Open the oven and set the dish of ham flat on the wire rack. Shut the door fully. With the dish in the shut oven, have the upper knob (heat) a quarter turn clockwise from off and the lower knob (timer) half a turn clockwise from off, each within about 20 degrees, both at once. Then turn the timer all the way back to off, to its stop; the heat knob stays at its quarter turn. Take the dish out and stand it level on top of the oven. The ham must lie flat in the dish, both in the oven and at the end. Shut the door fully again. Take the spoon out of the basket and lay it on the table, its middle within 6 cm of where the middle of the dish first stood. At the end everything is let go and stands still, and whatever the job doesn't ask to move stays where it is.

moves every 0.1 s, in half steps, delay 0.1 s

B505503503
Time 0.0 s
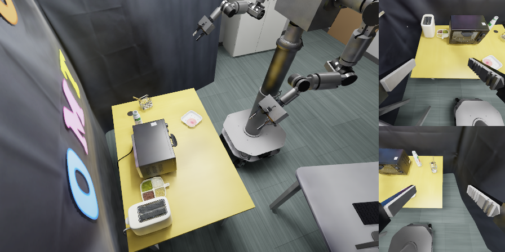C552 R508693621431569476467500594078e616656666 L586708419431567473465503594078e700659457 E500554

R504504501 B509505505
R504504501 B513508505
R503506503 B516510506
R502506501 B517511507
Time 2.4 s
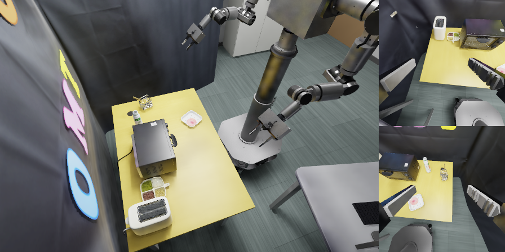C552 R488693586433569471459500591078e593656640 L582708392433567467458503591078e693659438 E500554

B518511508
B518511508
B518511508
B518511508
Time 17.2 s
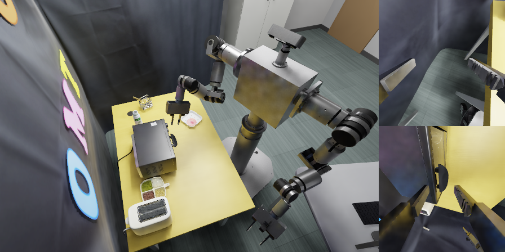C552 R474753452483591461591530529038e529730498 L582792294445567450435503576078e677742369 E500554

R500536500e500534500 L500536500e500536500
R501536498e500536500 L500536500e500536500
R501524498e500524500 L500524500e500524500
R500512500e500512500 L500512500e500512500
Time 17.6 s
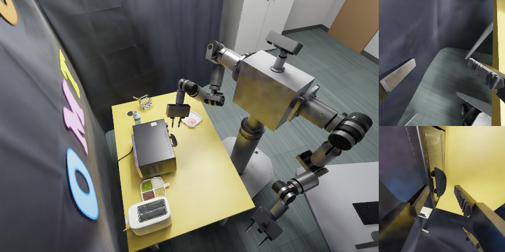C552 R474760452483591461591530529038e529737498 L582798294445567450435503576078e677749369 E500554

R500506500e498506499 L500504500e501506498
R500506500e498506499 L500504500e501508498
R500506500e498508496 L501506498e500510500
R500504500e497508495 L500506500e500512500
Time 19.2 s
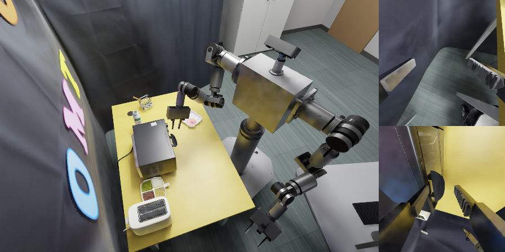C552 R474764452483591461591530529038e530741499 L582802294445567450435503576078e677753369 E500554

R500506500e498508499 L500504500e500510500
R500504500e498508496 L500504500e500510500
Re500506497 L500506500e500506500
Re500502500 Le500502500
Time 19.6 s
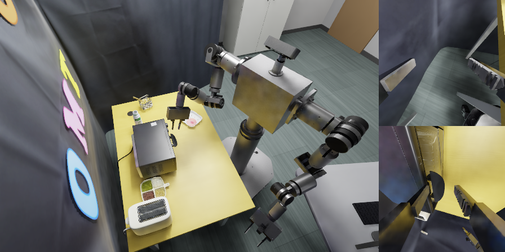C552 R474765452483591461591530529038e529742499 L582803294445567450435503576078e677754369 E500554

Re500502500 Le500502500
Re500502500 Le500502500
Re500502500 Le502502501
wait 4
R486528511505500491500
R471556523508500481500
R468556523506502479500
R471546517505502484500e444504540
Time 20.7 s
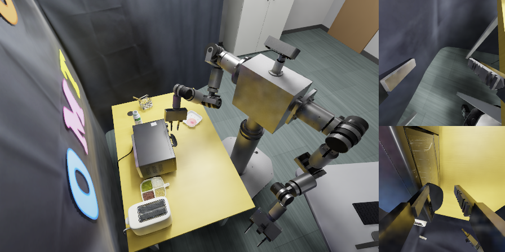C552 R471773455491593465593520530038e525742500 L582803294445567450435503576078e677754369 E500554

R477530502502500491500e453506542
R483522496
R496510486
R504502480
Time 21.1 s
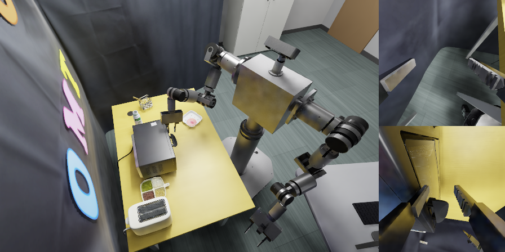C552 R467779455496594466594514530037e517743506 L582803294445567450435503576078e676754369 E500554

R506500477e485500516
R506502477e480500522
R516506493498498509500
R527506504496500515500
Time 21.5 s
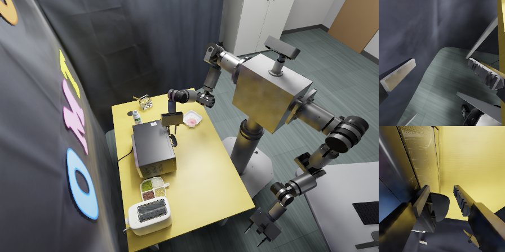C552 R468779451495594465594516529036e517743509 L582803294445567450435503576078e676754369 E500554

R540516512494500523500e558540562
R545520514490500531500e571544587
R547528518493498531500
R543528517493500528500
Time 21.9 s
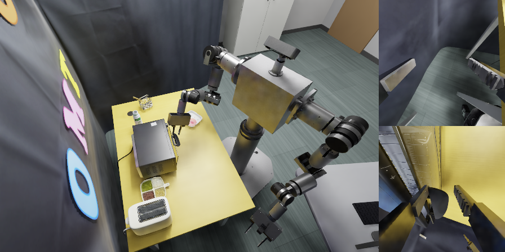C552 R475780451477588459589536528037e528750520 L583803294445567450435503576078e677754369 E500554

R530494520496500515500
R517460524e485502521
R479466519e450498516
R448490520
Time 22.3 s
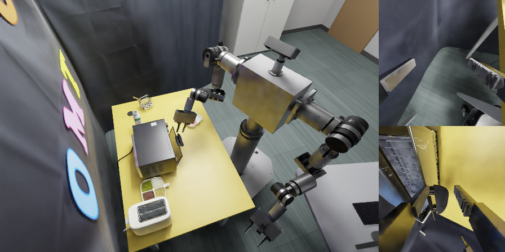C552 R480778456469585458586544527038e536753529 L582803294445567450435503576078e677754369 E500554

R466526513500500503500
R495554509499500504500
R539560516497500510500
R566556523496500515500
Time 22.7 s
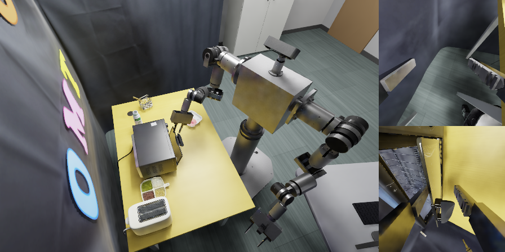C552 R475783458466583456584548526038e535753535 L583803294445567450435503576078e677754369 E500554

R572568526497500513500
R565576522497500510500
R550576518498500509500e557484557
R535574514e534486541
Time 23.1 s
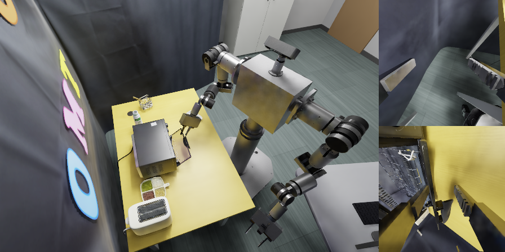C552 R488797462458578454578557524038e554751549 L583803294445567450435503576078e677754369 E500554

R522560511500498503500
R513544506
R506524502
R502506501
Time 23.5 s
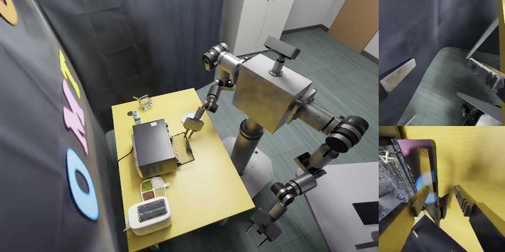C552 R492808463457577453577558525038e558750554 L583803294445567450435503576078e677754369 E500554

hold
hold
R511476512
R522450523
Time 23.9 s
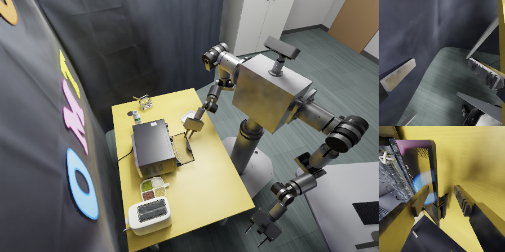C552 R493807464457577453577558525038e559749555 L583803294445567450435503576078e677754369 E500554

R536452560504494501500
R543462592510490500500
R541488614516486500493
R537508621518482500493
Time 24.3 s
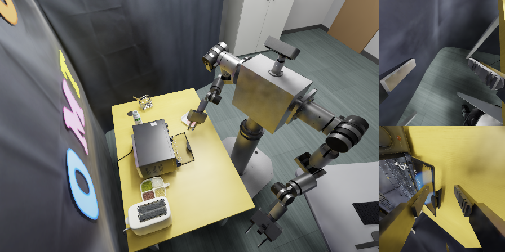C552 R500799478459579455576557532036e564743567 L583803293445567450434503575078e677754369 E500554

R536514626518480500493
R537512624517480498494
R537512624517480498494e513406591
R537512624517480501495e516400578
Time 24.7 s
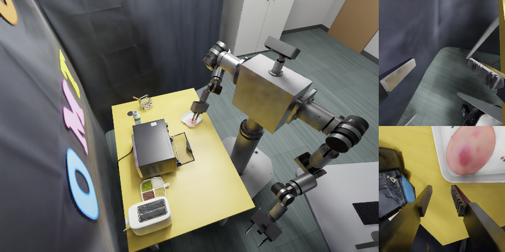C552 R508801504465585460570552550027e565727589 L583803293445567450434503575078e677754369 E500554

R537512619516482500494
R534512616517482498495
R527508590514486499500
R521506566510488500500
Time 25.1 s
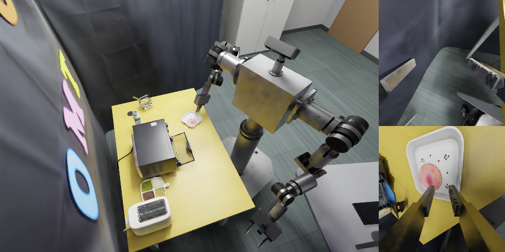C552 R515804528470589466563545563022e566708603 L583803293445567450435503575078e677754369 E500554

R512504533504494501500
R504502511
hold
hold
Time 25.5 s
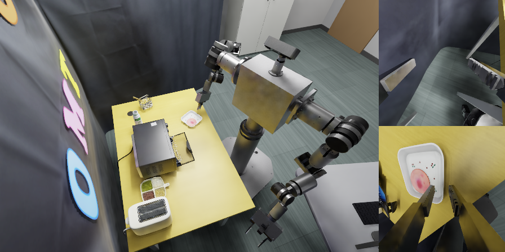C552 R517805535472591469560542567022e567702605 L583803294445567450435503576078e677754369 E500554

hold
R496522492
R490546487500502500500
R487550484
R487546484
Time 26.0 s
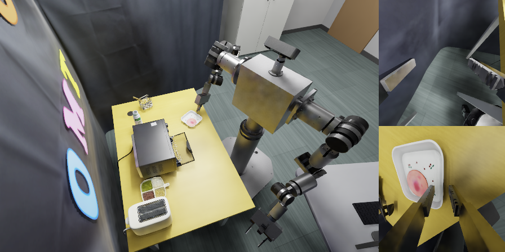C552 R516810534471590469560543568022e566707603 L583803294445567450435503576078e677754369 E500554

R487536487
R489528488
R495516493500502500479
R498504499500502500479
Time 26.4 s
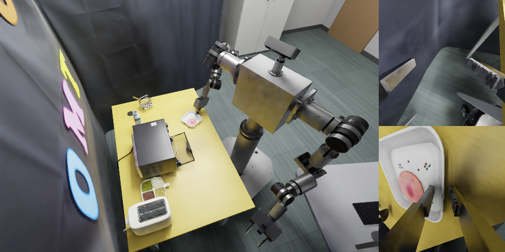C552 R513817531471590469560543567013e564714601 L583803294445567450435503576078e677754369 E500554

hold
hold
hold
R500482500
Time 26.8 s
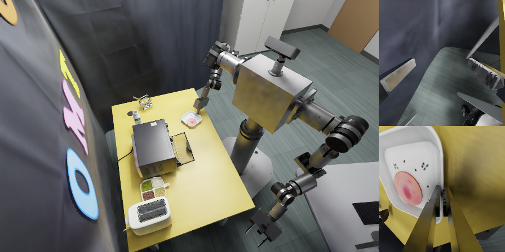C552 R513818531471590469561543567004e565714600 L583803294445567450435503576078e677754369 E500554

R501464498
R500460500
R500460500
R502478501
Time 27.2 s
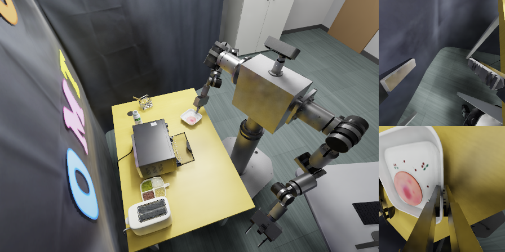C552 R513811530470590468561544566004e564711602 L583803294445567450435503576078e677754369 E500554

R502496501
hold
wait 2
R490484474500510500497
R482470446499522502497
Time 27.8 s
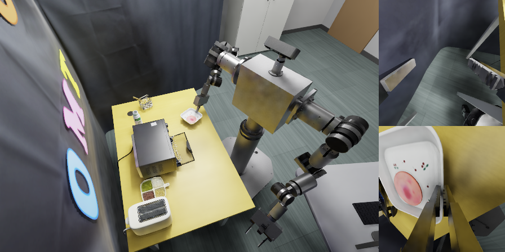C552 R513809530470590468561543566004e564709603 L583803294445567450435503576078e677754369 E500554

R477458408495534503498
R474450387496542505498
R482462371497532503497
R493476364497520500497
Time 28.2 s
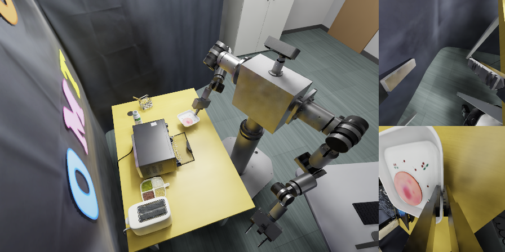C552 R509800511462590476575544549004e571729583 L583803294445567450435503576078e677754369 E500554

R499484362497516500497
R504488363497516503497e500556349
R504488363497516503497
R504488363497514503497
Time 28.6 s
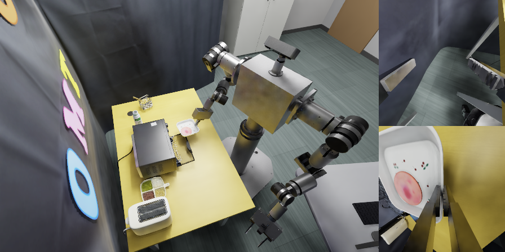C552 R510798483459589481581545538004e572745551 L583803293445567450435503576078e677754369 E500554

R501488364497514503497
R495488364499516502497e436514373
R462490386499512502497e401516397
R429494410
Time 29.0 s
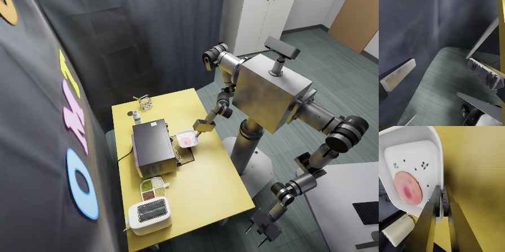C552 R509796455456589485584546528004e564748524 L583803293445567450435503576078e677754369 E500554

R409496438
R399498456e397498459
R397500465e390496469
R400500470
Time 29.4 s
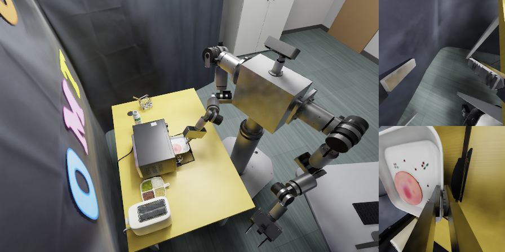C552 R490796443455588485584547528004e544749512 L583803293445567450435503576078e677754369 E500554

R424504476
R443510481
R465514489e446492502
R481516495e451494509
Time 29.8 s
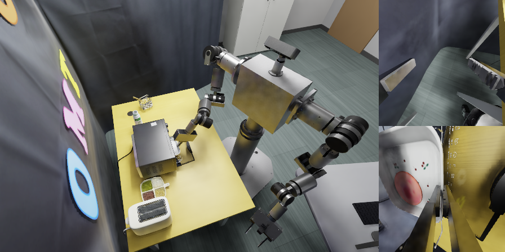C552 R476798438455588485584547528004e531746508 L583803293445567450435503576078e677754369 E500554

R493512499500500500514
R498504499500502500514
R500502500500502500505
Re486498504
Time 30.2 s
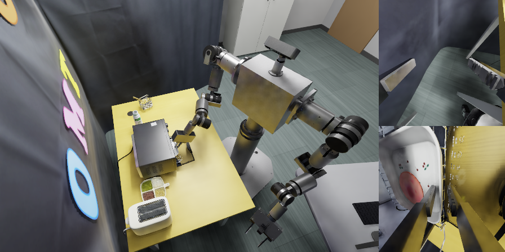C552 R474800438455588485584547527018e526746509 L583803293445567450435503576078e677754369 E500554

Re486498504
hold
hold
hold
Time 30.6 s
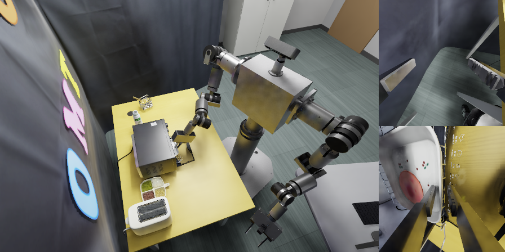C552 R474800437455588485584547527018e525746509 L583803293445567450435503576078e677754369 E500554

hold
R512478505
R524456509
R540472533492494504500
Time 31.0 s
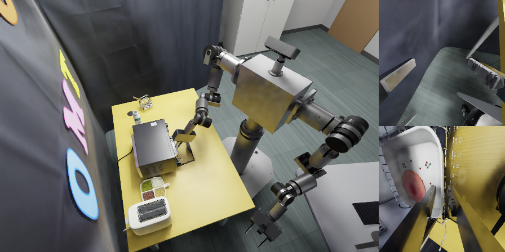C552 R475797437455588485584547526018e525746509 L583803293445567450435503576078e677754369 E500554

R554494557484490507500e527536605
R565516585480488512492e543536655
R571524596476484514492
R576528599474484515494
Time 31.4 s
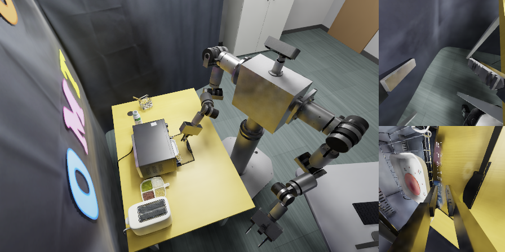C552 R487794450451582469578557526012e532751533 L584803293445567450434503575078e677754369 E500554

R576528599474484515500
R544550573483486512495
R508568543490490510500e518472575
R481562513495496506500e505492522
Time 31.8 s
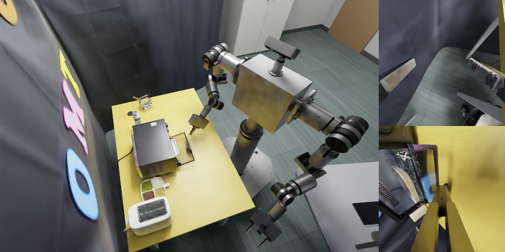C552 R498803467447570452570568521000e542747565 L583803294445567450435503576078e677754369 E500554

R470556496
R463542488
R466536488
R482518493
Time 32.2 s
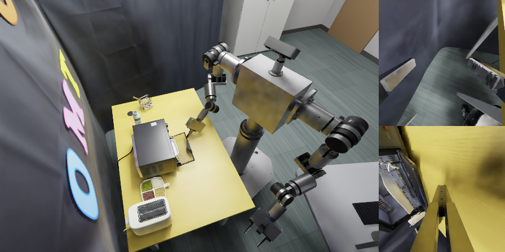C552 R492813467446568451568570522000e541747566 L582803294445567450435503576078e676754369 E500554

R496504499
hold
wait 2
R497470497499500502500
R493438497497498503500
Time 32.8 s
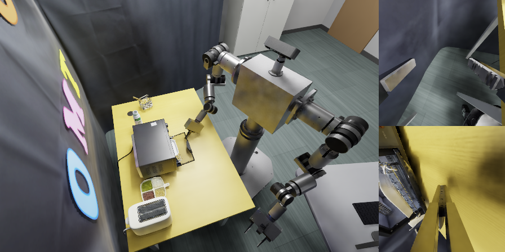C552 R490813466445567450568571521000e539747565 L582803294445567450435503576078e676754369 E500554

R483422496498500506500
R475414493497500507500
R463416488497500507500
R453422488498500509500e486506486
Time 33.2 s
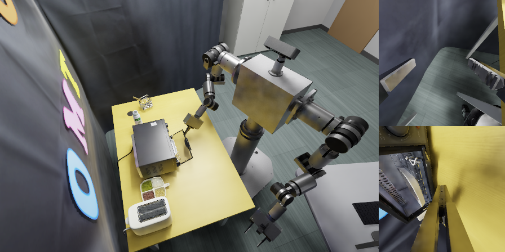C552 R487797465444565449565573520000e537747567 L582803294445567450435503576078e676754369 E500554

R440430482497500510500e481508479
R432438479495502509500
R425450475496502512500
R421460474496500512500
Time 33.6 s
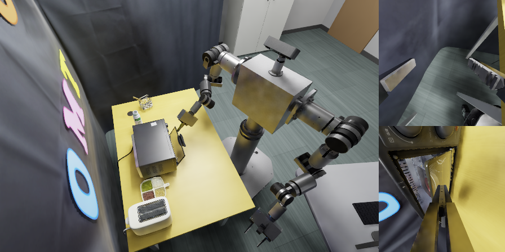C552 R473783461439560448560578518000e532748563 L582803294445567450435503576078e676754369 E500554

R437476480498498509500
R453488485499500507500
R474494491
R488498496
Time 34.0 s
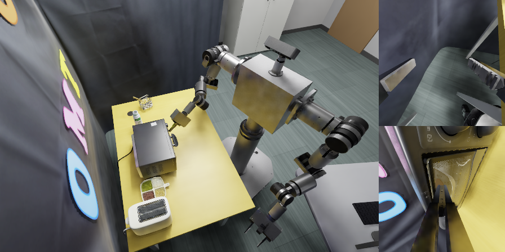C552 R462779458435555447555582517000e525748559 L582803294445567450435503576078e676754369 E500554

R494500498
R494500498
hold
hold
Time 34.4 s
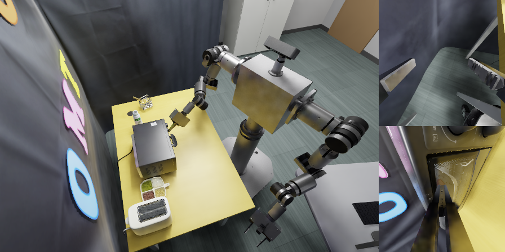C552 R460778457435554447555582517000e524748559 L582803294445567450435503576078e676754368 E500554

hold
hold
R512504510519494515500
R527508524537486530500
R528510533551484541514
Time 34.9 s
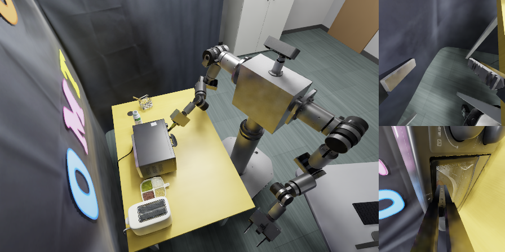C552 R461778459432554450547584526000e524748559 L582803294445567450435503576078e676754368 E500554

R522510536559484548508
R514508537564486554511
R505508538566486559510e517508488
R502506535565486560517e515506491
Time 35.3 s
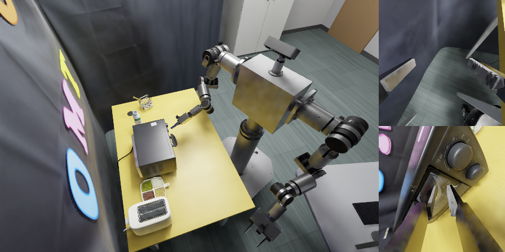C552 R465781467418545465511573567018e525748557 L582803294445567450435503576078e676754369 E500554

R503508538565486560514
R501506537566486559517
R499506536566486559513
R491506526553488548511
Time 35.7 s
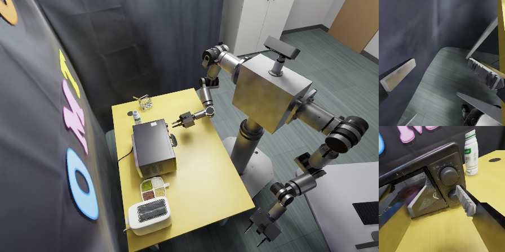C552 R466783475406521473479529593045e526748556 L582803294445567450435503576078e676754369 E500554

R483504517541492538508
R468502502520496519500
R455500489505498504500
R471500492
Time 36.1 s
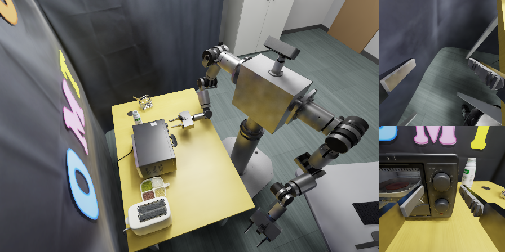C552 R461784477405506471471500596054e524748554 L582803294445567450435503576078e676754369 E500554

R493500497
hold
hold
R487506497500500500489
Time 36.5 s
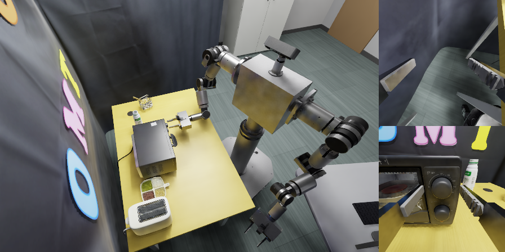C552 R458783477405505471471500596054e522748554 L582803294445567450435503576078e676754369 E500554

R474512491500500500489
R482506493500500500479
R494500498500500500481
R500500500500500500492
